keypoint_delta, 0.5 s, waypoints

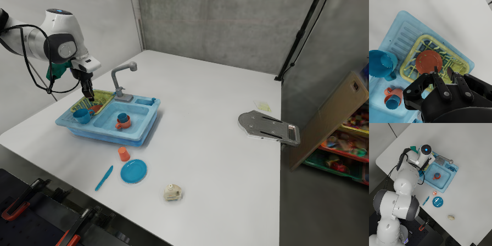R -440 438 611, -15 99 6, -34 -11 93, 33. Camera 563, 1 71 71, 100 -1 0

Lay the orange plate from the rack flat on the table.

R489560506498500499501502491
